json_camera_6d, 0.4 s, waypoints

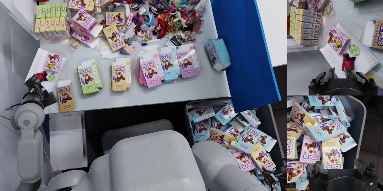R 525 275 1010, 12 -14 98, 87 -45 -17, 78. L -476 -78 1103, -26 -52 81, 26 77 58, 25. Camera 1145, 0 -18 -98
{"right": {"position": [0.525, 0.275, 1.010], "rotation": [-0.470, -0.880, -0.068, 0.875, -0.453, -0.171], "gripper": 0.078}, "left": {"position": [-0.476, -0.078, 1.103], "rotation": [0.928, -0.366, 0.069, 0.262, 0.773, 0.578], "gripper": 0.025}}

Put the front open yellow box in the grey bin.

{"done": true}
